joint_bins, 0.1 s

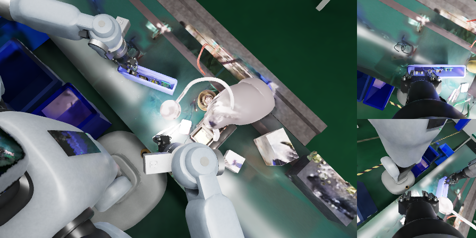R joints -130 -20 101 135 26 -6 -67, 226 -101 247, -15 39 -91, 63 74 22, 44. L joints -6 -26 54 -117 -159 9 -77, 361 228 84, 5 -3 -100, 43 -90 5, 41. Camera 247 -193 1010, 13 14 -98, 74 -68 0

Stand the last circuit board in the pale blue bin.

128 128 128 128 128 128 128 112 128 127 129 130 128 128 128 38
